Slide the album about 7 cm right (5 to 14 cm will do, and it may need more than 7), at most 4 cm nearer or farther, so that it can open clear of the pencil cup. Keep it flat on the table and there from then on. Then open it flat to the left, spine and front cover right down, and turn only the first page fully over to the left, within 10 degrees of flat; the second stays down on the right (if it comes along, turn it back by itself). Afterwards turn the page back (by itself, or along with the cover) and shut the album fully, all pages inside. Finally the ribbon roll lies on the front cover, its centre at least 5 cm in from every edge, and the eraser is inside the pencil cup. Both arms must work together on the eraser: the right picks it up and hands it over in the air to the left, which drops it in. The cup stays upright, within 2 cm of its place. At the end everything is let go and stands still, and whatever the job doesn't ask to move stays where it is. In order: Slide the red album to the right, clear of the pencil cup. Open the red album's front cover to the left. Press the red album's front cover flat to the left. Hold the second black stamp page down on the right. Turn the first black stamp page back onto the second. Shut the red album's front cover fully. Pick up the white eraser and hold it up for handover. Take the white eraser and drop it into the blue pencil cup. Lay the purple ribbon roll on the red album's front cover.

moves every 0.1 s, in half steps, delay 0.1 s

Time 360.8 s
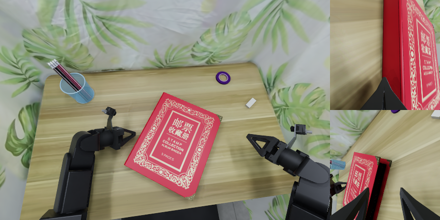C569 R579626273447558561569572492045e601627172 L483648279577559523564429470000e432623190

R505534492480502524494e531488495 L561500496
R504524498489502515500e541484494 L551496495
R507526495487498505495 L561496492500506496500e507502511
R497524494487498513495 L553500493e501498512
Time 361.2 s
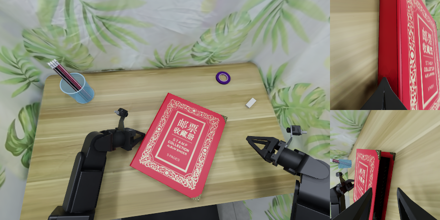C569 R581630273441557557560578484037e606626171 L491648279576560525564430470000e433623191

R492524499489498513500e522492502 L548500487
R496516502493500509500e530488501 L528496497
R500512498494498501500 L528496499
R502512496494500503500 L534496497
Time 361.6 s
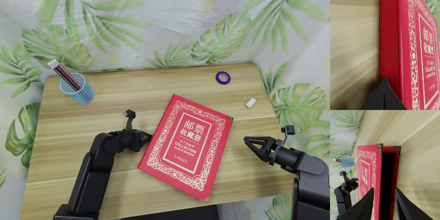C569 R580633273436556553555581480033e609625172 L495649278576561523565430470000e434623192

R496512496493500505500 L539496496
R496510496495500506500e522488496 L535498495e503500508
R496506498e526488499 L531498495e501498508
R503512492494498499500 L525498492
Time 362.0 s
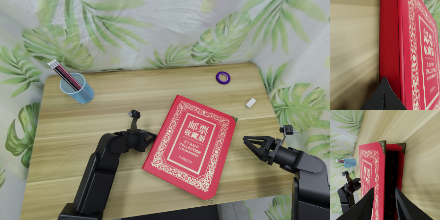C569 R579633273434555552552583479033e611624172 L501649278577560523564430470000e435624193

R500512496494500503500 L518496498
R496510498496500504500 L518496500
R498506498 L518496498
Re512494499 L516496498
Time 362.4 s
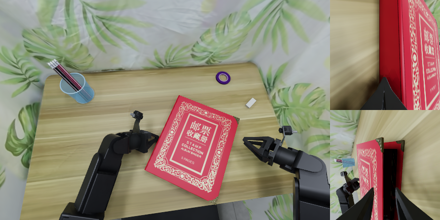C569 R579635273434555551552582477033e613623172 L502649277577560523564430470000e436624193

Re512494499 L514496499
R500504496 L514494499
R500504496 L514496499
R498504496 L512496501
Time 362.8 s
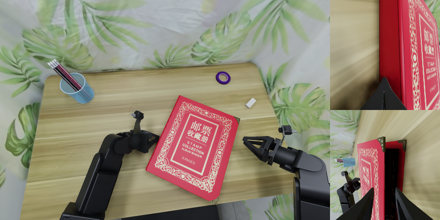C569 R579635273434555551551583477033e613622172 L503649277577560523564429470000e436624193

R498502498 L506496501
R498500498 L500496502
L500496502
L500496502
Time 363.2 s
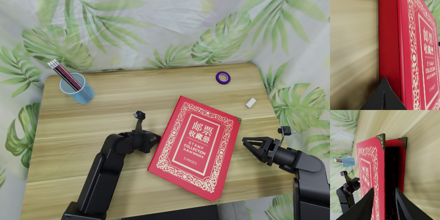C569 R579635272434555550551583476033e614622172 L504649277577560522564429469000e437624194

L500496504
hold
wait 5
R481508510 L486492503498500500514
R462518518500498500500 L475482508496500498506
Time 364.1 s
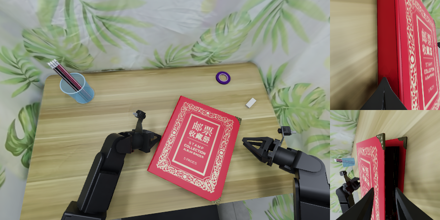C569 R579635272434555550551583476033e613622172 L504648277577560522564429469001e436624194

R447522525500494500500 L458464518496500496507
R440518534 L441454528498498496500
R459490528 L427440529498496496510
R476462516502498504500 L428434519494498495508e434458520
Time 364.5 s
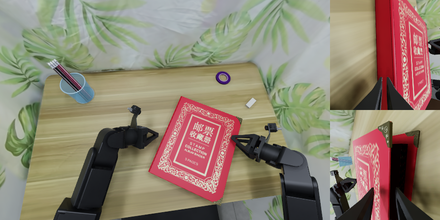C569 R570640275433557548552582476033e611624177 L499641279580557518559425470008e433622197

R484430517506498503500 L441424502496500496511e426454513
R476406522510500503500 L447424487498502500507
R461384530514498503500 L471420469497504494511
R449376533514498503500 L477418468497502494508e445462491
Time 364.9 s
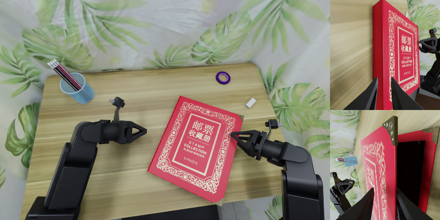C569 R565628277431556547549583473033e610625185 L490625278584552513554420475023e421614199

R438376536514498503500e502492607 L473418465497500494511e431448491
R430382535514496505500e499486616 L465422464498504502507
R422392537512494503508 L479418464498504496510
R416400540512496503508 L483412466499502492507
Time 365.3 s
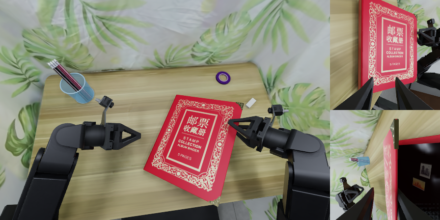C569 R553608284430553549547585475037e608623205 L487609270587548509548415479036e412606198

R408408541511496507511 L485414466500500496509e446444499
R400414540511496509507 L495416469502500498506e441436508
R410436537507498507507 L505446470501504506500
R420452534506498505500 L524464478
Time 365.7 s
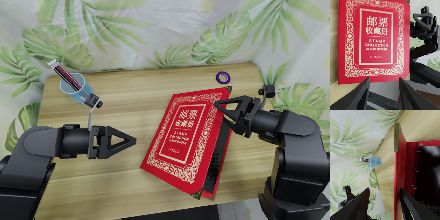C569 R536593291428548550544587480049e600620224 L485594265589545508546414480044e406600198

R430464533504500504500 L532476481
R454474524 L523480488e487478515
R450478523 L517482490e483474512
R441482532502500504500 L503494492
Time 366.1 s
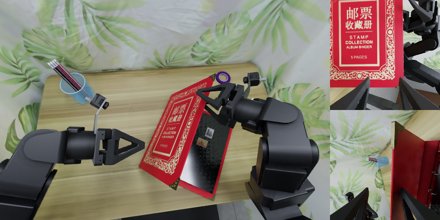C569 R527590295428547551543588481050e589618234 L491590262590544506544413480044e405598201

R426476533503498506500 L505490492
R437480528 L505494494
R447486525 L500496496
R485494511e472502501 L473502509502498502500e479478488
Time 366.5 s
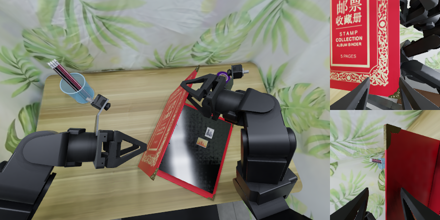C569 R516588300427545551541589481050e582617236 L492589261589545507546413479044e403596202

R517504492502504500500e498512482 L448506521502496502500e470470475
R544514480502508498493 L420518534499490506510
R557520471502508496493 L416520540500486504510
R565516474505510494500 L416520536500486502506
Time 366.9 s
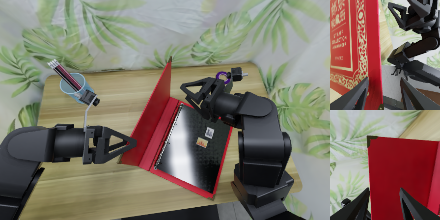C569 R519591297429546553543588481045e582619234 L484589265589545510546415475051e400593199

R563516472504510496496 L419532532498488502508
R565518472504510496500e530524443 L416536534498488502507
R567518470504512496500e526524438 L416538534496488502500e474470473
R542508482504508498500 L440530522496488504500e476468480
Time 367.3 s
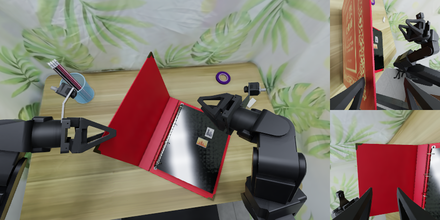C569 R532596291434548558545587479039e591623223 L470592272588544515547416473060e397590195

R542510482504506496500 L440540518493490505507
R554514481504508496500 L442542518500494502507
R567528470502512496500 L429556527498488502500
R544516482502508498500 L446546517494490501500
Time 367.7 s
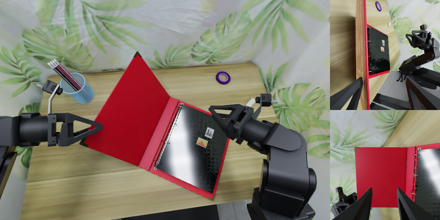C569 R542601286438549561547586479039e595626213 L461598276587545519549417474067e395587193

R538514482502506498494 L450544515496490502500e489486489
R548518481504506498494 L448550517502492502500e491486491
R565536472500510496500e511514411 L432568518496490504500
R544526482500508498500e500510440 L449550511494490501500
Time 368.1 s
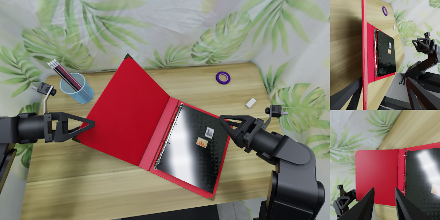C569 R550606281441550563549585479032e599628201 L453605280586545524550418473067e395587192

R539520488502508498500 L457556508494492501500
R542526482504506498500 L459564508500494502500
R557546471500510498500 L452580515498490502500e506508503
R538534482496508500500 L469562505494492499500e500500502
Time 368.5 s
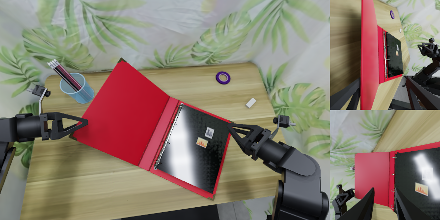C569 R557612277444549566550584480032e601629188 L445614283585545528552419472067e395588192

R537532488498506500500 L472564501494494501500
R543534488502506498500 L469564505500494502500
R559560476496510498500 L465582511498490500500
R536544483496506500500 L475560506496492498500
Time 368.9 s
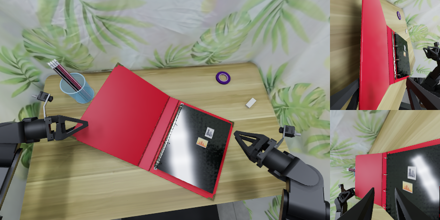C569 R564618273445549568550584480032e601628175 L441625285584546530554420472067e397590193

R539542488496508498500e486496456 L480560500494492499500
R544544484500506498500 L482562498500494502500
R555562475496510500500 L482576500498494500500
R546576476494508499500 L486572497496494498500
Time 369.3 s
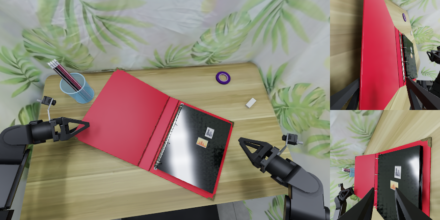C569 R570625270447549569552583480032e601626165 L438633286583546533555421472067e399593195

R536576485496508502500 L488564497494494499500
R527574489494508501500 L488550497496496500500
R513570495494506501500 L492530497
R498558502 L494514499
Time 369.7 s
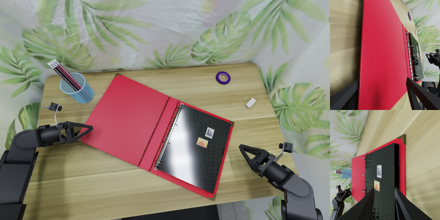C569 R576638267450551570552582478032e600624157 L437644285582546534555420475067e403597197

R492544503 L494502501
R482528504 L494500501
R475514510 L494500501e494490503
R473506513 L496500502e492490503
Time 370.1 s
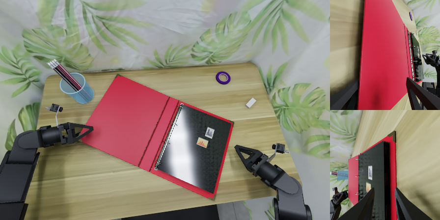C569 R574644267451552570552582476032e599624156 L437645286582546534555420475067e403597197

R481504512 L494498499
R485500515 L490496499
R485500515 L490496501
R480500516 L492498501
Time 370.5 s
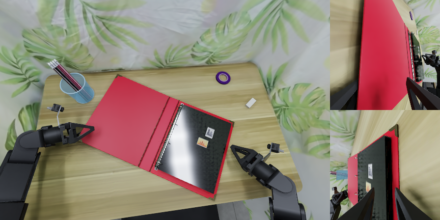C569 R571645268450552570552582476032e597625157 L437645285582546534555420475067e403597198

R480500516 L498498500
R480498516
R485498515
R491498513
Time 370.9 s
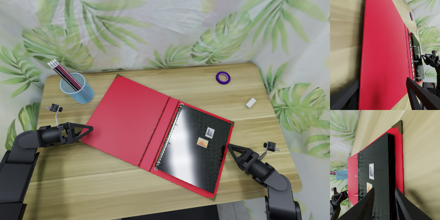C569 R569645269450552570552582476032e596626158 L436645285582546534555420475067e402596198

R495498510
R497500510
R497498510
R497498510
R497498508
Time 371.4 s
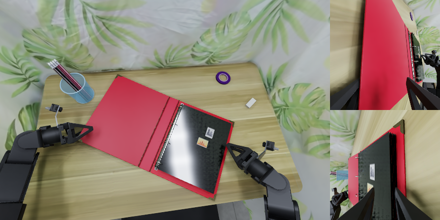C569 R568645270450551570551582476032e595626159 L436645285582546534555420476067e402596198

hold
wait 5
R500500500 L500502502
R498502502 L498504502
R496502502 L498506502
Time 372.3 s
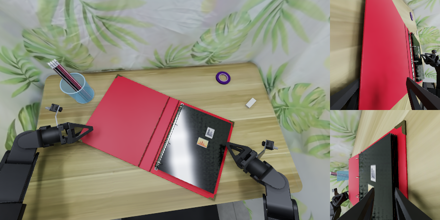C569 R568645270451551570551582476032e595627160 L436644285582546534555420475067e402596198

R494500501 L496508504
R492500501 L496510502
R492498501 L496512504
R494500499 L500512502
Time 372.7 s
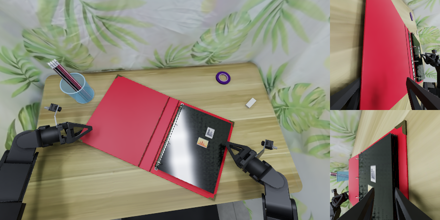C569 R568645271451551570551582476032e594627160 L435644286582546534555421474067e402596198

R496500500 L502510502
R496500500 L504508500
R496500500 L506508501
L504508500
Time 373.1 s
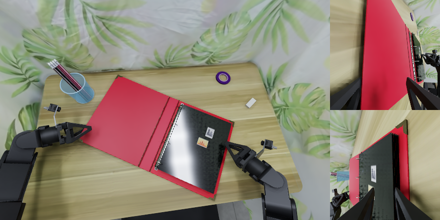C569 R567645271451551570551583476032e594627160 L435645286582546535555421475067e402596198

L506508501
L506506501
L504504500
L504502500
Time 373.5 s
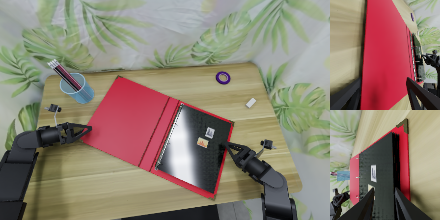C569 R567645271450551570551583476032e594627160 L435646286582546535555420476067e403596199

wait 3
R498500500
hold
R496500502
R496500502
R494500501
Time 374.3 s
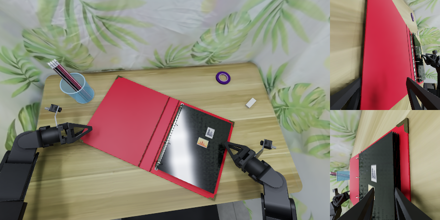C569 R567645271450551570551583476032e594627160 L435646286582546535555420476067e403596199

R494500501
R494500501
R492500501
R492496501
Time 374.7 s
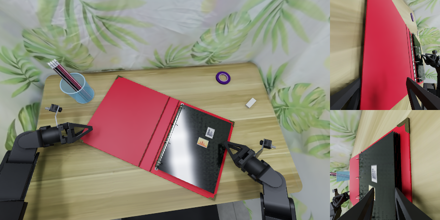C569 R567645271451551570551582476032e594627161 L435646286582546535555420476067e403596199

R490492501
R488480503501498506500
R488472503503498508500
R485450505508498517500
